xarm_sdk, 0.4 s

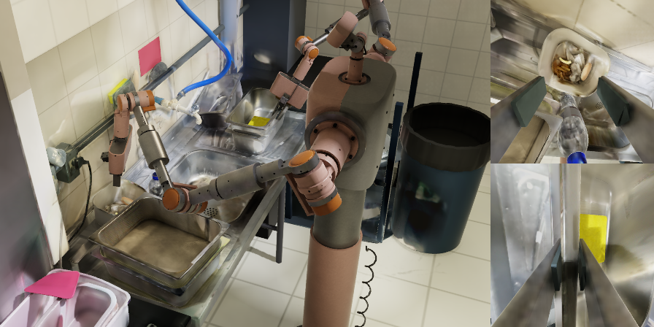R 371 -430 123, 39 25 -89, 92 0 40, 13. L 658 262 204, 23 -7 -97, 32 -94 14, 60. Camera -251 1455 1240, 31 -77 -56, -93 -37 0
right.set_servo_cartesian([371.1, -430.5, 122.9, 155.6, -13.3, 95.7])
right.set_gripper_position(142)
left.set_servo_cartesian([658.4, 262.3, 204.2, 171.8, -10.9, 20.5])
left.set_gripper_position(658)

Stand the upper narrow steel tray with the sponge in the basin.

right.set_servo_cartesian([372.5, -430.6, 135.6, 152.3, -12.6, 96.3])
right.set_gripper_position(0)
left.set_servo_cartesian([659.2, 261.3, 206.4, 171.9, -10.9, 20.1])
left.set_gripper_position(653)
